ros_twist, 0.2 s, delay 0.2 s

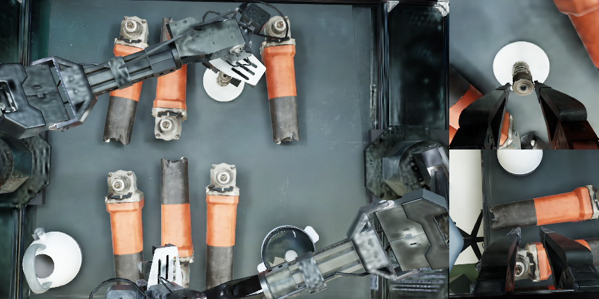R -214 131 142, 2 62 -78, 100 -3 0, 24. L 207 -32 65, 0 -1 -100, -54 -84 1, 30. Camera 1 -8 852, 5 -3 -100, 1 -100 3

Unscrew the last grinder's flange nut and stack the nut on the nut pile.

right_twist: {linear: {x: 0.000, y: 0.000, z: 0.000}, angular: {x: 0.00, y: 0.00, z: 0.00}}
right_gripper: {position: 0.024}
left_twist: {linear: {x: 0.003, y: 0.002, z: 0.001}, angular: {x: 0.00, y: 0.00, z: 0.00}}
left_gripper: {position: 0.000}
